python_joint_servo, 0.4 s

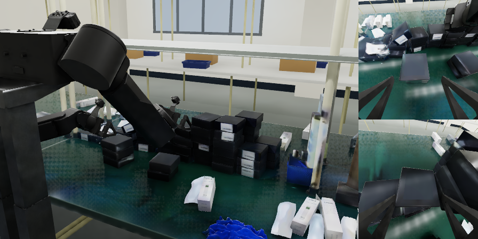R joints -45 -1 58 -53 -27 -62 41, 626 -88 157, 75 -35 -56, -30 -94 18, 98. L joints 2 -25 -38 117 13 35 -50, 387 147 172, 81 -12 -57, -15 -99 -1, 99. Camera -549 -744 627, 83 47 -31, 50 -87 0
right.servo_j([-0.791, -0.023, 1.009, -0.925, -0.467, -1.083, 0.709])
right.gripper.move(0.098)
left.servo_j([0.036, -0.435, -0.657, 2.039, 0.218, 0.609, -0.866])
left.gripper.move(0.099)

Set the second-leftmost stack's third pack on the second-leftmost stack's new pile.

right.servo_j([-0.748, 0.007, 0.944, -0.989, -0.524, -1.049, 0.637])
right.gripper.move(0.100)
left.gripper.move(0.100)
